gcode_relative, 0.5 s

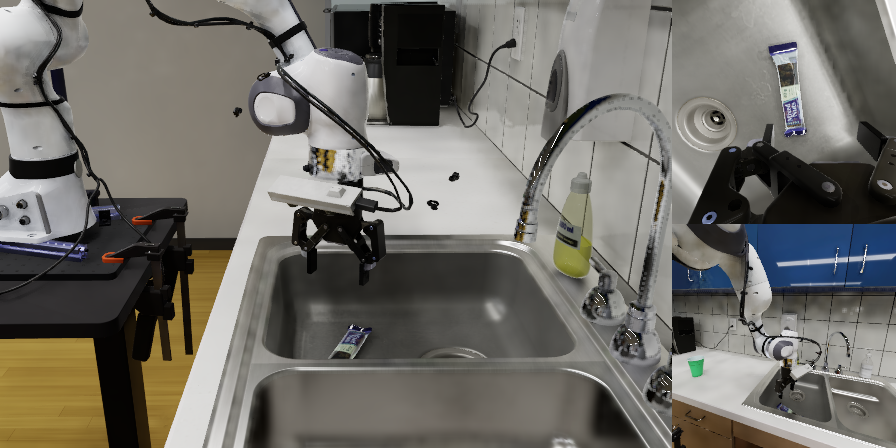R 523 -224 3, -1 -1 -100, -88 47 0, 87. Camera 513 -1184 454, 1 94 -35, 100 -1 0

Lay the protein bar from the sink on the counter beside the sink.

G91 G1 X5.1 Y-9.7 Z-42.1 A0.1 B0.4 C5.1 S87.0
